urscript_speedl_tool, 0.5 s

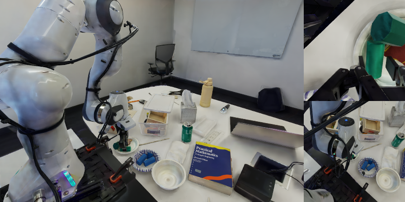R -164 613 653, 1 100 -1, 3 1 100, 40. Camera 649, -1 44 90, 100 2 0

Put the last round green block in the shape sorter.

speedl(in_tool([-0.001, 0.001, 0.000, 0.00, 0.00, 0.00]), a=5)
rq_move(140)
